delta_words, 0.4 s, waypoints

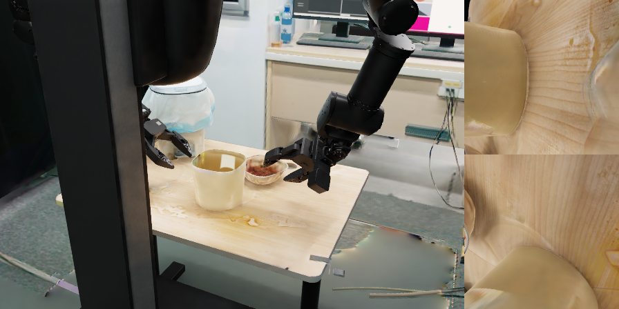R 121 592 1162, -58 63 51, -78 -60 -15, 75. L -140 589 1215, 73 56 -38, 44 3 90, 92. Camera 680, 0 42 91, 100 0 0

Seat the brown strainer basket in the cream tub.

R right 21 up 3 away 23 tipnear 12 cw 17 tipleft 6 close 5 L right 0 tipaway 0
